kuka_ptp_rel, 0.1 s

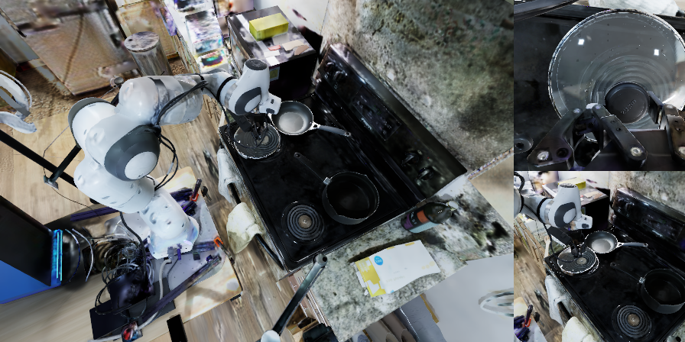R joints 18 -8 3 -132 0 124 18, 457 177 200, -1 -3 -100, -9 100 -3, 53. Camera 178 -382 1045, 21 41 -89, 90 -45 0

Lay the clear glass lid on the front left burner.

PTP_REL {A1 0.09, A2 1.33, A3 0.22, A4 -0.06, A5 -0.10, A6 1.18, A7 0.43}
GRIP(12.5)
